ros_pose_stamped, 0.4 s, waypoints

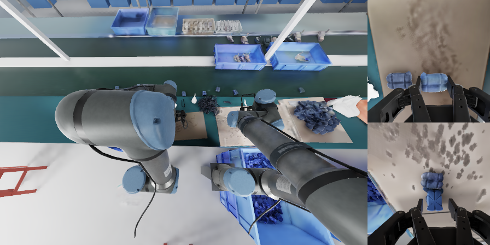R 347 -470 71, -6 -35 -93, 99 -14 -1, 52. L 338 103 27, 0 1 -100, -100 -9 0, 47. Camera 71 1 759, 37 3 -93, 2 -100 -2
right_pose: {position: {x: 0.3472, y: -0.4704, z: 0.0712}, orientation: {x: 0.742, y: 0.646, z: -0.141, w: 0.114}}
right_gripper: {position: 0.0516}
left_pose: {position: {x: 0.3383, y: 0.1028, z: 0.0270}, orientation: {x: -0.738, y: 0.674, z: 0.004, w: 0.002}}
left_gripper: {position: 0.0474}

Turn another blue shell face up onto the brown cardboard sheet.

right_pose: {position: {x: 0.3450, y: -0.4848, z: 0.0516}, orientation: {x: 0.727, y: 0.660, z: -0.141, w: 0.126}}
right_gripper: {position: 0.0518}
left_pose: {position: {x: 0.3397, y: 0.1028, z: 0.0220}, orientation: {x: -0.738, y: 0.674, z: 0.004, w: 0.003}}
left_gripper: {position: 0.0079}
